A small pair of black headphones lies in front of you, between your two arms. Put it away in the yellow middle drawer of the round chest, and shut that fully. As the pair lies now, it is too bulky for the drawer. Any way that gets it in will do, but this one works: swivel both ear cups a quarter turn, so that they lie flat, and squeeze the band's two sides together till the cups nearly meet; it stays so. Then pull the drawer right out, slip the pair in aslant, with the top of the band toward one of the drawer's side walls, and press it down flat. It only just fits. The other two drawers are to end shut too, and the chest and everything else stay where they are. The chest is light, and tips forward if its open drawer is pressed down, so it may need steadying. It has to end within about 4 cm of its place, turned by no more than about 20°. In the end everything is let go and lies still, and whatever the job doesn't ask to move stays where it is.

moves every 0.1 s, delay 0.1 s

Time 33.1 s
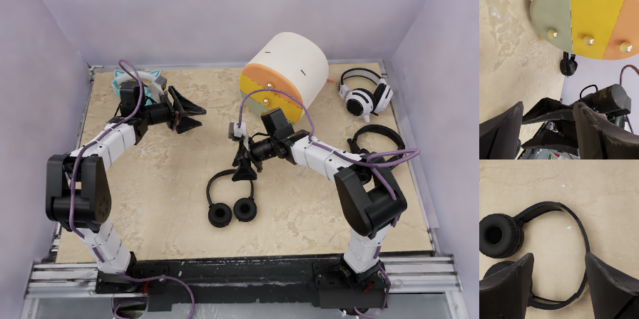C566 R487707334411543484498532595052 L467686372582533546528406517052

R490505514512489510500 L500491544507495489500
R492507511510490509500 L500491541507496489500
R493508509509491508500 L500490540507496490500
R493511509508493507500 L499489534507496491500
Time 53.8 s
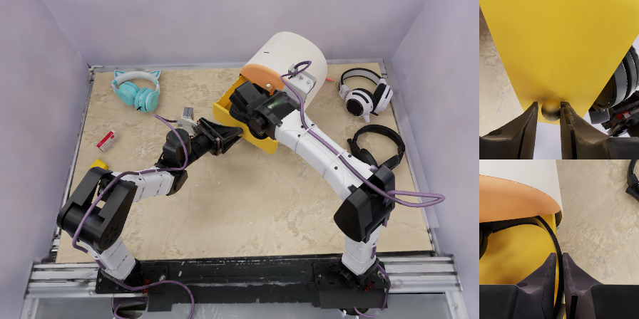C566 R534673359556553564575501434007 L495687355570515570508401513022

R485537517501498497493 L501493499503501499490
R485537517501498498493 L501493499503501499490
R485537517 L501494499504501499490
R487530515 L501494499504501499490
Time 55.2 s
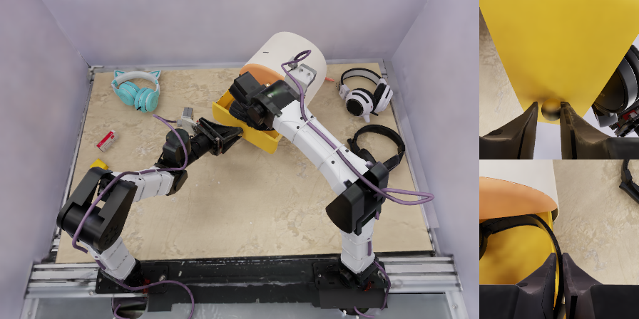C566 R534671359554562557575495434007 L495686355570515570507401514022

R493518520498498515493 L500494501504500500490
R494520521499498513493 L500494502503500499490
R495520522501498513493 L500495502
R494520521501498512494 L500495501
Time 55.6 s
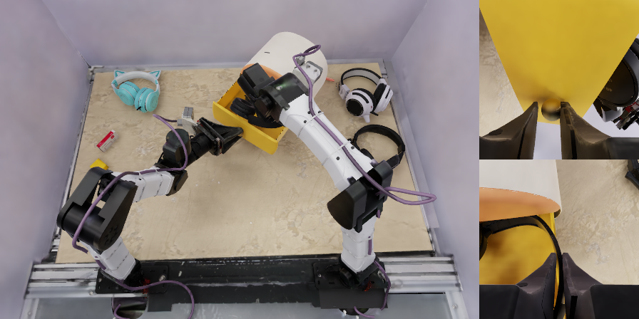C566 R535672360550568554575498434007 L495686355571514569508401512022

R493522521503498510493 L500495501
R492525522504499508493 L500495501
R491527522506499506494 L500495501
R491529522507499504494 L500495501
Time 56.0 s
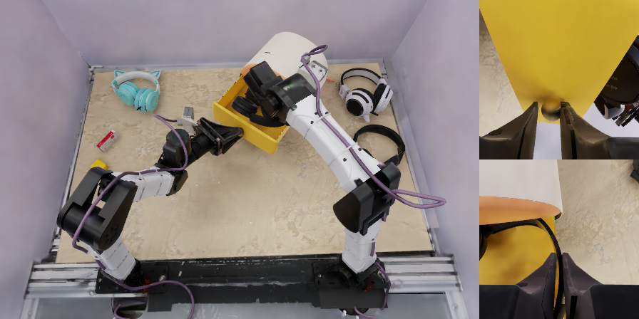C566 R536673360547568556576501435007 L495686354571514569508401512022

R492531523508500503493 L500495501
R491532523507500502494 L500495501
R490532522505500502494 L500495501
R490532522504500502494 L500495501
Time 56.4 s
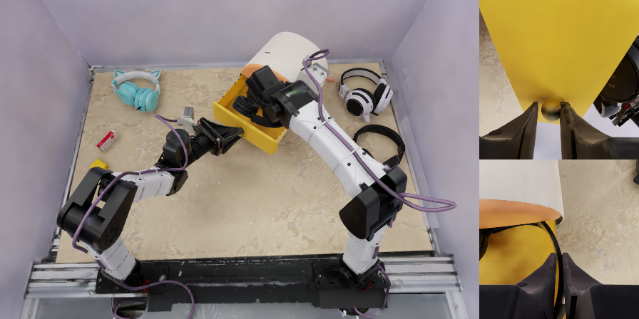C566 R537673360547565560576504435007 L495686354571514569508401511022

R490532522503500503494 L500496501
R491532521503500503494 L500496501
R491532521502501503494 L500496501
R491532522502501503494 L500496501
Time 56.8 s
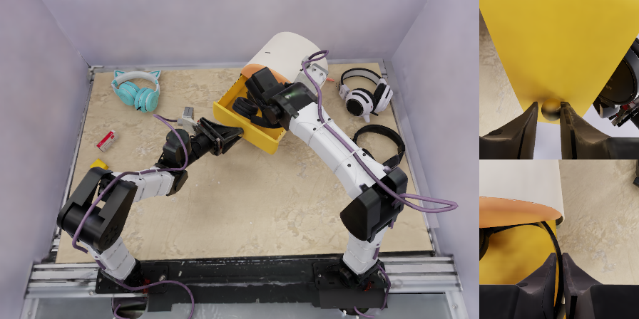C566 R537673360547564560576504436007 L495686354571514569508401511022

R491532522502501503494 L500495501
R490532522502501504494 L500496501
R489524517501500505494 L500496501
R487516511499500507494 L500496501
R485508507498499508494 L500496501
R483501501496498510494 L500496501
R481498500497498511494 L500496501
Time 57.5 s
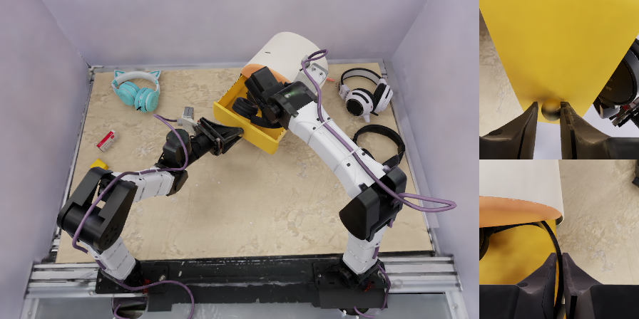C566 R536673360547566559576503436007 L495686354571514569508401512022

R480496501498498510494 L500496501
R479498507501499508494 L500496502
R479502512502500507494 L499497502
R479504514504500507494 L499497502503499501490
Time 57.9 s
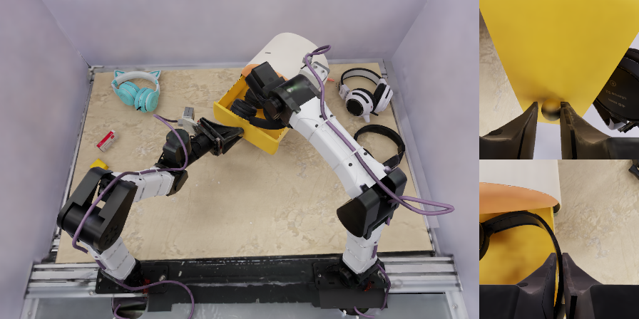C566 R535670357545571555577501436007 L495686354571514569506401513022

R480505515505500508494 L499497502503499501490
R482507516506500508494 L500497501
R483508517506500508494 L500497501
R484511518506499508494 L500497501
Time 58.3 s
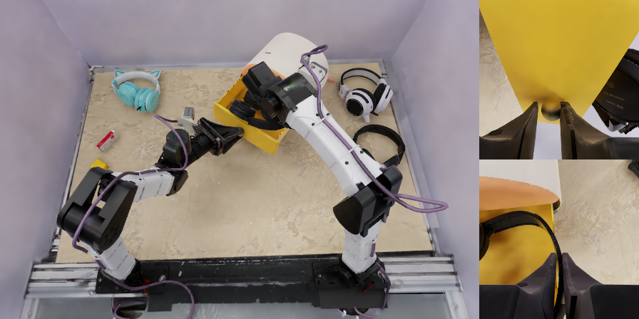C566 R534671357545571554577500436007 L495686354571514569506401513022

R484514519506499508494 L500497501
R484517519506499508494 L500497501
R485513518507499508494 L500497501
R484511519507499508494 L500497501
R483510519507499508494 L500497501
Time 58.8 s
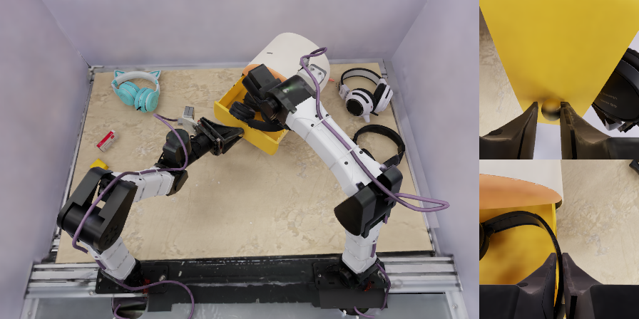C566 R534672356545571554577500436007 L495686354571513569508401510022

R483510520506499508494 L500497501
R483510520506499508494 L499497501
R483510520506499508494 L500497501
R483510519506499507494 L500497501
R484510519506499507494 L500497501
R484510519506499507494 L499497501
R484505518506499507494 L500497501
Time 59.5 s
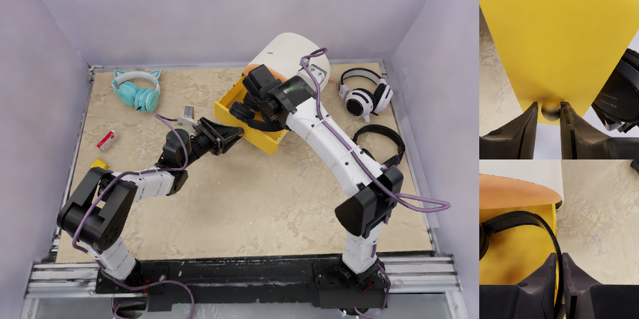C566 R534672357545571554577500436007 L495686354571513569508401510022

R484500517506499507494 L500497500
R484494517506499507494 L500497500
R485490516506499507494 L500497500
R485491516506499507494 L500498499
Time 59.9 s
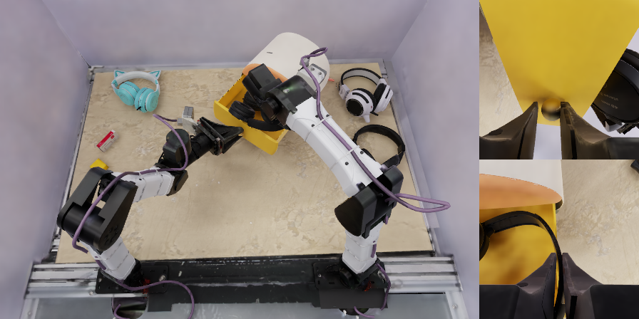C566 R534672357545571554577501436007 L495686355570513570507401511022

R486493515506499507494
R487495515506500507494 L501500498
R487495515506500506494 L501501498
R487496515507500506494 L501502498
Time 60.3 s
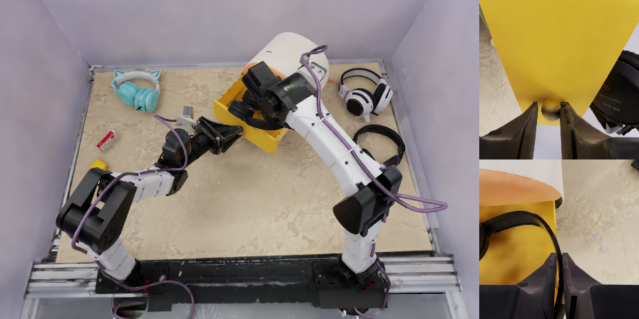C566 R534671357544572554577501436007 L495685355570513570506401512022

R487496516507500506494 L501502499
R488496516507500506494 L501502498
R488496516507500506494 L501502499
R488496514507500506494 L501502499
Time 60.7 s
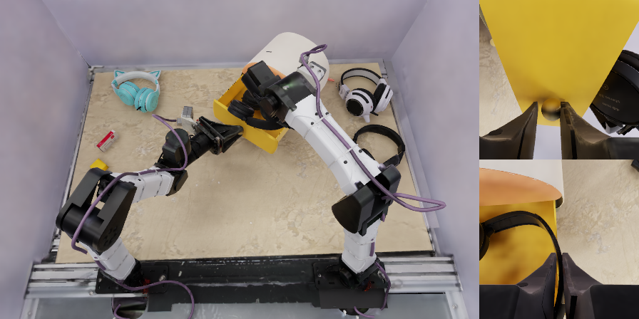C566 R533671357544572553577500436007 L495685355570512570506401512022

R489496513507500506494 L501502499
R490496512506500506494 L501502499
R492496511506500505494 L501502499
R495496509505500503494 L501503499
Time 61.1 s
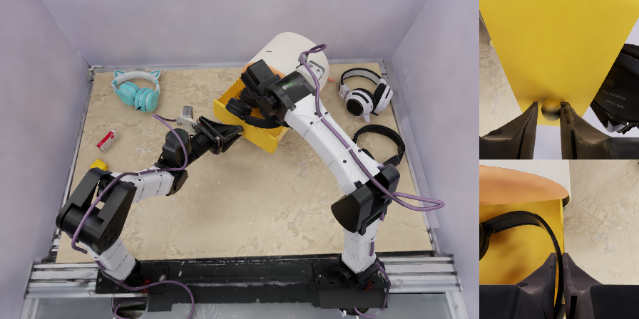C566 R532671358542573555577504436007 L495684355570512570506401511022

R497496506504500502494 L501503499
R500497503 L500503499
R502498500 L500503499
R503499498 L500503499
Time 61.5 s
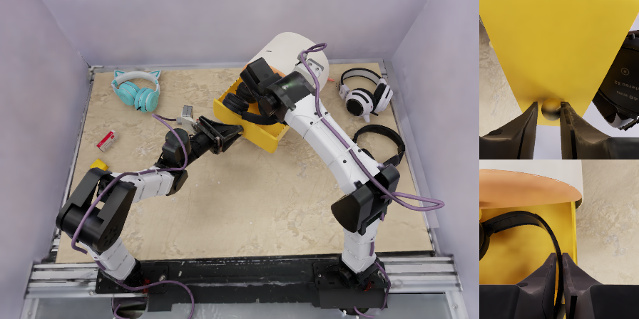C566 R530671361539572558577509437007 L495684355570511571506401510022

R503499498 L501504499
R503500497 L501504499
R504500497 L500504499
R503500497 L500504499
R503498498 L500504499
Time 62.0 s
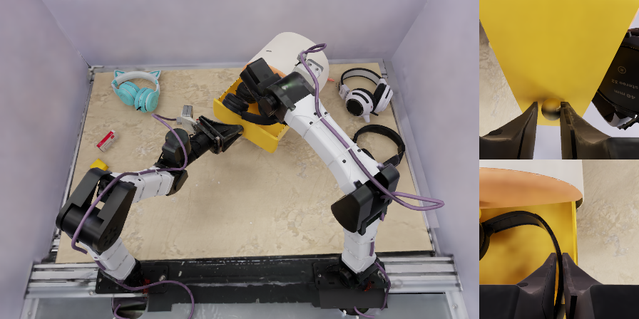C566 R530672361540572557577508437007 L495684355570511571506401509022

R502495499 L500504499
R502495499 L501504499
R502495499 L500504499
R505500501500502500494 L500504499
R507506503500503500494 L500504499
R510511506499504499494 L500504499
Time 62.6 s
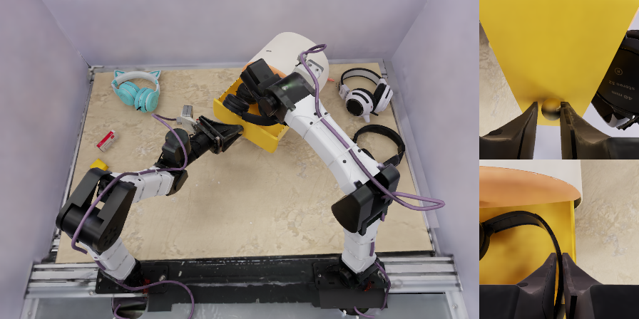C566 R531671361540572557577508436007 L495684355570511571506401509022

R511515507498505499494 L500503499
R509513510499504500494 L500504499
R507514511500503500494 L500503499
R505515513 L500503499
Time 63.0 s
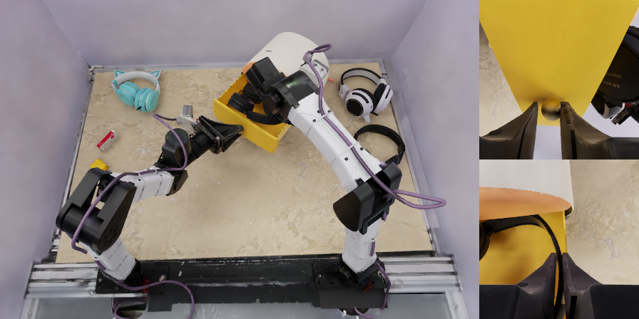C566 R534673362542572555574507434007 L495684355570511571506401509022

R504516513 L501503499
R502514512 L501503499
R500515510 L500503499
R499517509501501499494 L500503499
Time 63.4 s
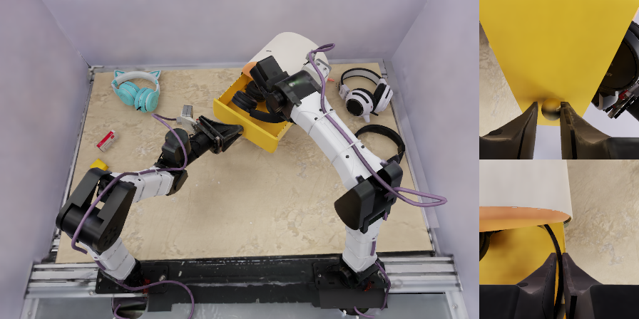C566 R536674363543572555574507433007 L495684355570511571506401509022

R499517508502501498494 L500503499
R500516508504502496494 L501503499
R500512506506502495494 L501503499
R499512506507503494494 L500503499
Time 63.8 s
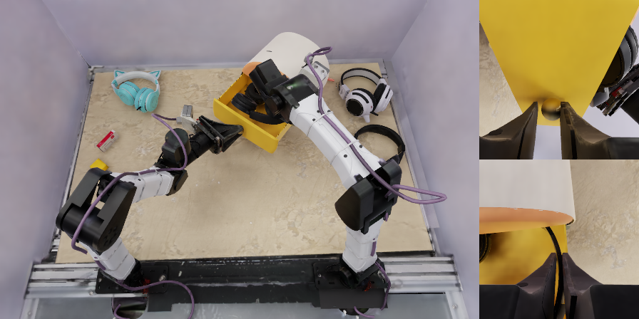C566 R536677364543570556575507434007 L495684355570511570507401508022

R499513506508503493494 L500503500
R499513507506503495494 L499503500
R499513507504503497494 L500503500
R499513507502503499494 L499503500
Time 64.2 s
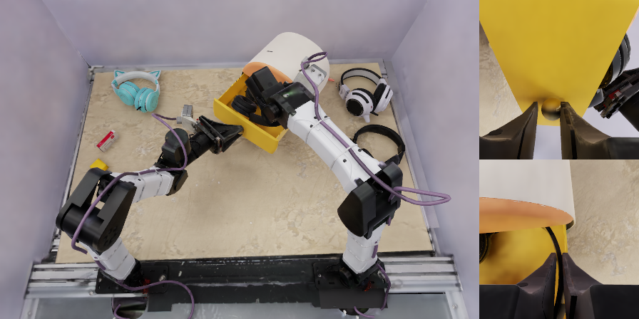C566 R536677364547565560575507434007 L495684355570511570508401508022

R499513507501503499494 L500503500
R499513507501503499494 L500502500
R499513507501503499494 L500502500
R499513507501503499494 L499502500
R499513507501503499494 L499502500
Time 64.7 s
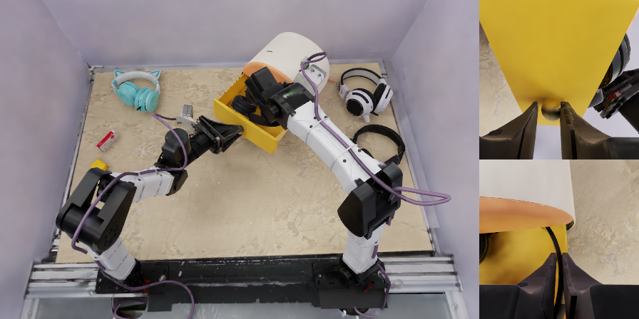C566 R536676364547564561575507434007 L495684355570511570507401508022

R500513506501503499494 L500503500
R500513506 L500502500
R500514506 L500502500
R500514505 L499502500
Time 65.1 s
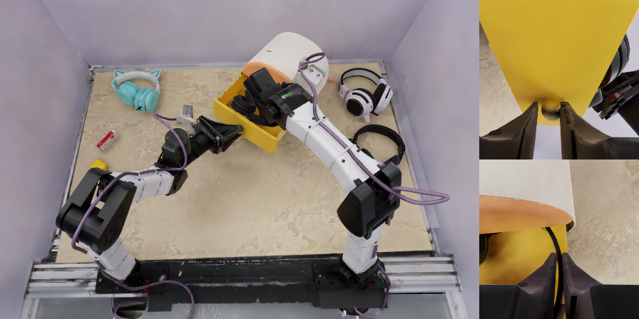C566 R535676364548563561575507434007 L495684355570511570506401509022

R500514505 L499502500
R498510507499504501494 L500502500
R496506508499505501494 L500502500
R494502509499506501494 L500502500
R492498509500506501494
R496494507501505501494
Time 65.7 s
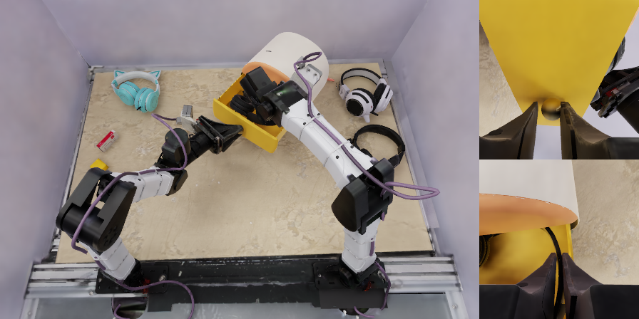C566 R533679366550564558573505432007 L495684355570511570506401509022

R502487504502504501494
R504487502503503501494
R504487502503502501494
R504486502503502501494
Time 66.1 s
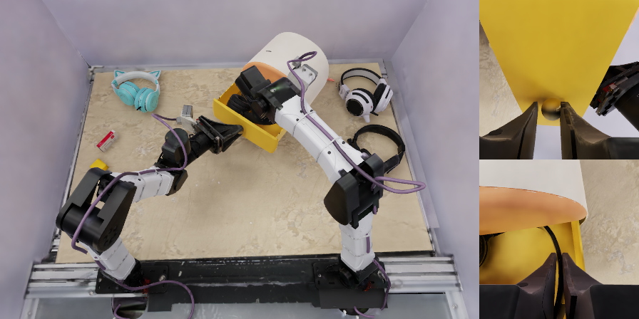C566 R532679366550565557572504431007 L495684355570511570506401509022

R504487502503502501494
R504487502503502501494
R504489502503502501494
R503492503503502501494
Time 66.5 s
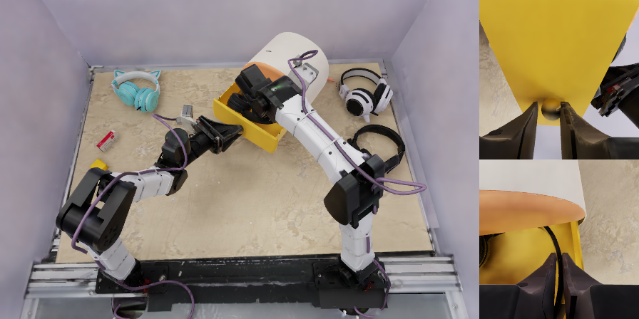C566 R532678366550565557572505431007 L495684355570511570506401509022

R503495503
R503496502
R503497502
R503497502
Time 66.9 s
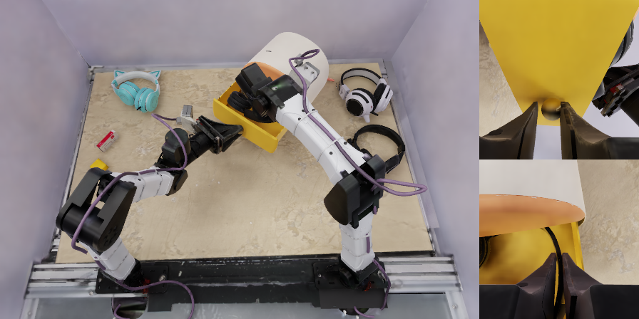C566 R533677366550565557571506430007 L495684355570511570506401509022

R503497502
R503497502
R502497502
R502497502
R502497502
R502497502
R502497502
R502497502
R502497502
R501497501
R500501501503500498494
R500505501504500497494
R499508500505500496494
R498510500506500494494
R498509500505500494494
R497509500506501492494
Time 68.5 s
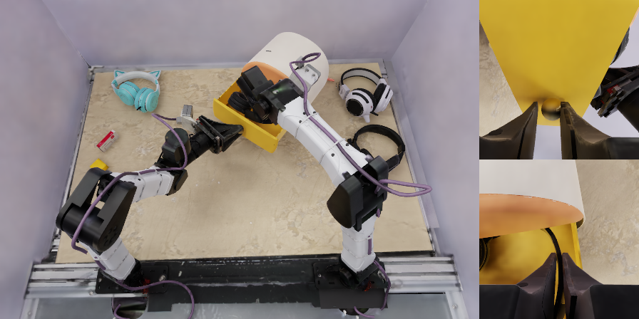C566 R533678366551562560571508430007 L495684355570511570507401509022

R497510499507501491494
R496511498508501489494 L500502499
R496510498508500489494
R496509498506500489494
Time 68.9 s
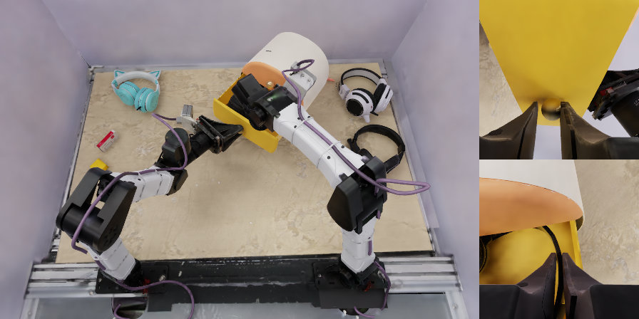C566 R533679365555556562571508430007 L495684355570511570507401509022

R496507498505500489494
R497506498503500491494
R498507498502500492494
R498509498501500493494
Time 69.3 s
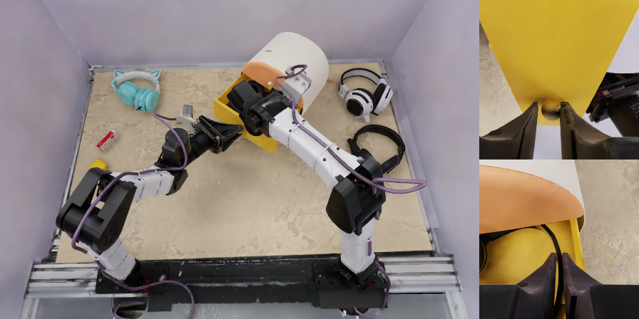C566 R532679365558550565572507431007 L495684355570511570507401509022

R499510498500500494494
R499510498500500494494
R499510498500500494494
R499510498500500494494
R499510498500500494494
R498509498500500496514
R497507499500500498513
R497506500499499499512
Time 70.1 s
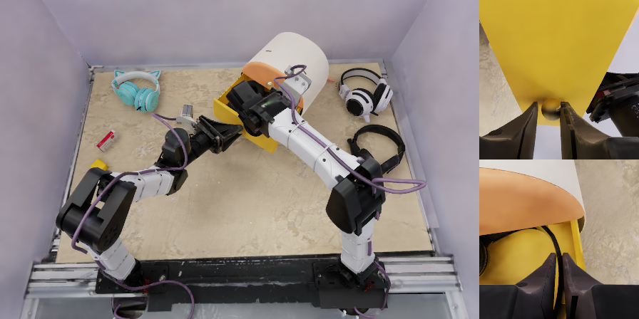C566 R533676368561544566569512429018 L495684355570511570507401509022

R491514493492495500500
R484517487488493500500
R482517484487492500500
R479509480486491499500
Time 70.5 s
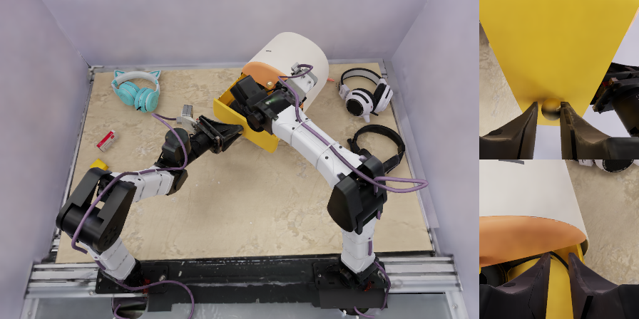C566 R535674370562541567566518427019 L495684355570511570507401509022

R478504475484491498500
R475494466483491497500
R474489459482491496500
R471487448480490494500
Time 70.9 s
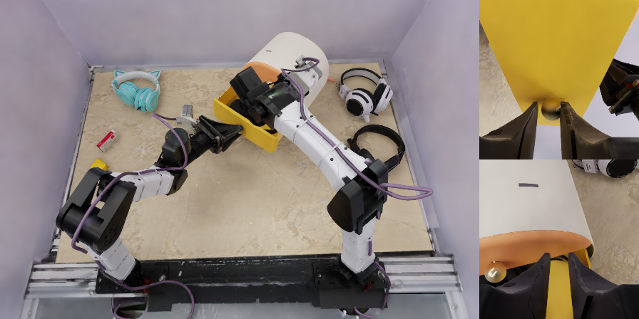C566 R534665370561540568564525427019 L495684355570511570507401509022

R471488441478490492500
R478507449476491490500
R485524459475492489500
R491539468474493487500
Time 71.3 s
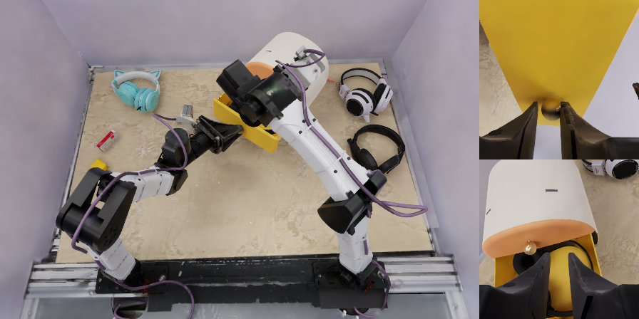C566 R528649361558540571565530430019 L495684355570511570506401509022

R489541475475493488500
R487539479477492490500
R486537480478492491500
R487534481480493493500
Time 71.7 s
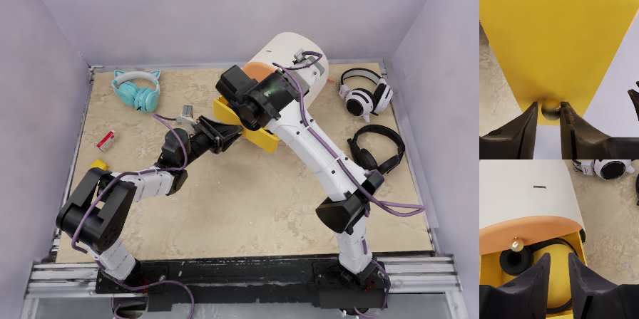C566 R529651359560541569566524429019 L495684355570511570506401509022

R489527482482494495500
R495518485486495497500
R501511489489498498500
R504508492492499498500
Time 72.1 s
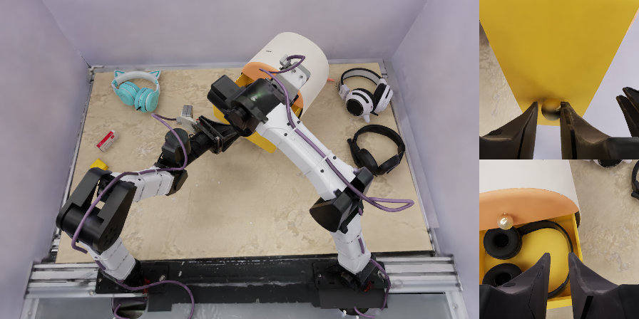C566 R525658356558546567571512430019 L495684355570511570506401509022

R504504493495500499500
R505502495496500498500
R506500496497501498500
R506498496498501497500
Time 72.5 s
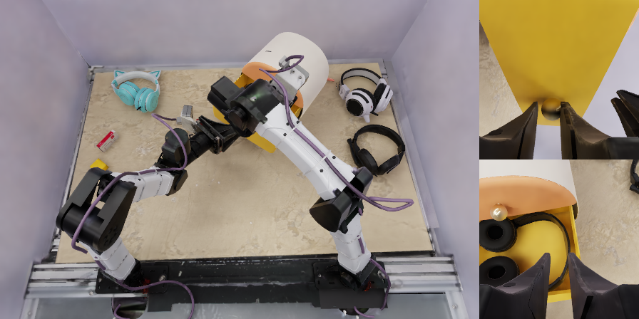C566 R525659356557549566571511431019 L495684355570511570506401509022

R506498496
R506498496
R506498496
R506498496
R505498496
R505498496
R506498496
R505498496
R505498496499500497500
R505498496
R505498496
R505496497
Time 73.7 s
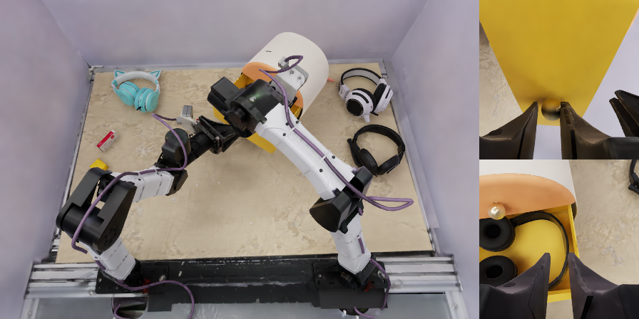C566 R525660355557549566572509431019 L495684355570511570507401509022

R505495497
R505496497
R504496497
R503497496
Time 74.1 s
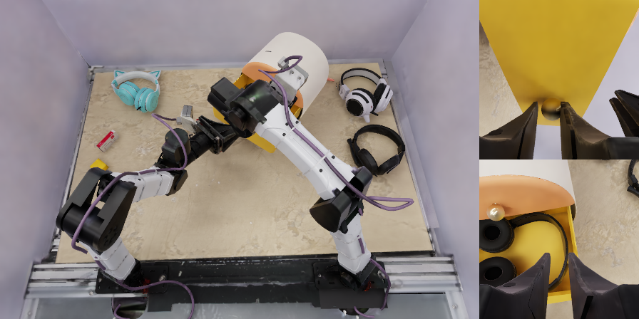C566 R525659355558548566571509431019 L495684355570511570507401509022

R503499497
R503500497
R503501497
R502501497
R502501498
R502502498
R510502489 L507501510
R517502481 L515502520
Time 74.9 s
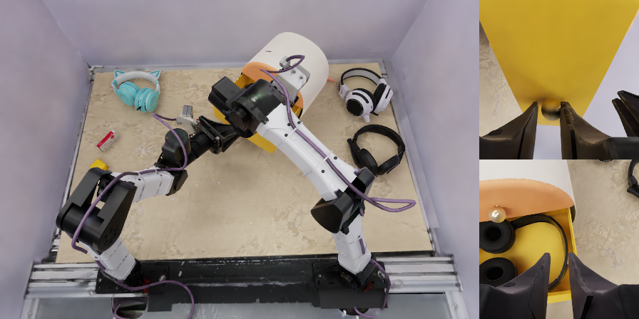C566 R526659355558548566571509431019 L495684355570511570506401509022

R524501475 L522502530
R522495477502501503500 L525501536
R517495481505501506500 L526500536
R513500485505500507500 L526499535
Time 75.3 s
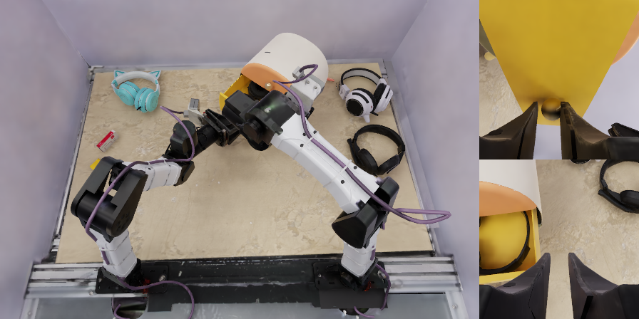C566 R536658345561548563572501430019 L500686363571510569506401509022

R511504487505500506500 L526500534
R507504491507501508500 L526500534
R496503501508500509500 L519499524
R494504504509501510500 L517499522
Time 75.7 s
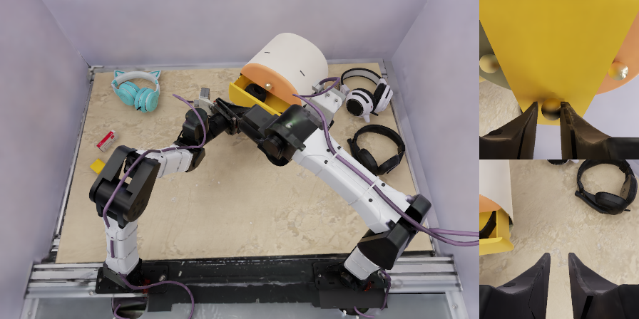C566 R545657335562548562572497430019 L507687373572510569506401508022

R492505506509501510500 L515499519
R490506508509501510500 L514499518
R489503509509500511500 L514499517
R487503511510500511500 L513499515
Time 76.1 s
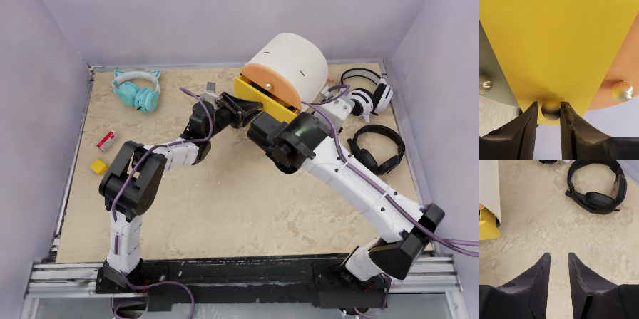C566 R549657331563548561572496430019 L510687378572510569506401508022

R486504511509500511500 L513499515
R483504514509500511500 L510499512
R482504516509500511500 L509499510
R482505515509500510500 L509499510
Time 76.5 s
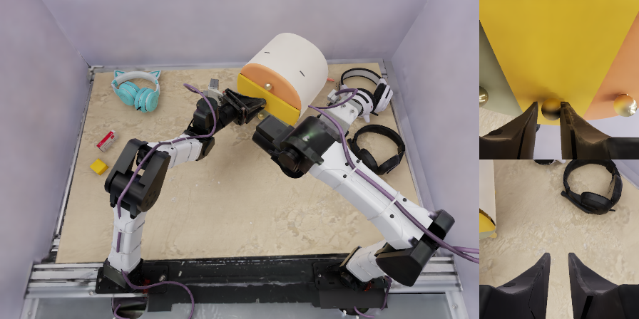C566 R551657330563548562572496430019 L512688380572510569506401508022

R483506514509500510500 L510500511
R484505514509500511500 L510500512
R483504514510500511500 L509500511
R481503516510500511500 L508500508
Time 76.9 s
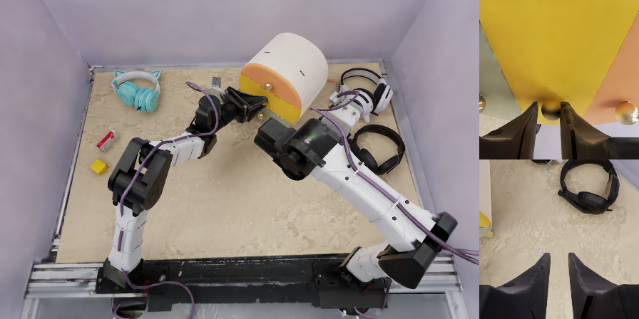C566 R552657328563548561572495430019 L514688382572510569506400508022

R479504518510500511500 L506500507
R478504519509500511500 L505500505
R478505519509500511500 L505500505498498500490
R478505519509500511500 L505500505
R478504519509500511500 L505499505
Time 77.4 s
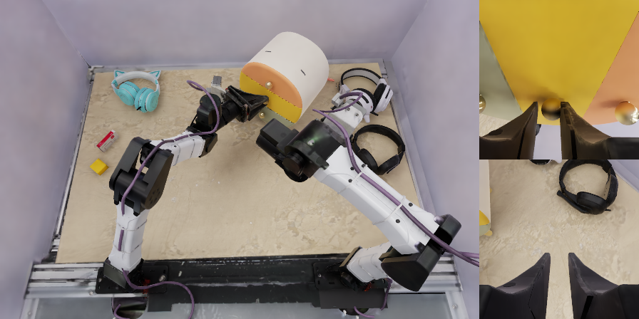C566 R553657328563548561572496430019 L515688383572510569506401508022

R478504519509500511500 L504500504
R479504518509500510500 L503500503
R481504517508500510500 L501500502
R484502514507500509500
